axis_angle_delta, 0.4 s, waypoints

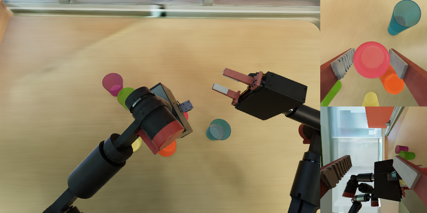R 505 -122 288, 43 90 1, 0 1 -100, 69. L 460 -35 133, 17 -40 -90, -91 -42 1, 57. Camera 297 60 682, 34 -5 -94, -2 -100 4

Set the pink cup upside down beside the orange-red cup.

right position: 0.0 0.1 0.0; rotation: 0.65 -0.43 0.63 0.2; gripper: 7.0
left position: 0.0 -0.6 -1.0; rotation: 0.99 -0.01 -0.10 0.3; gripper: 1.6
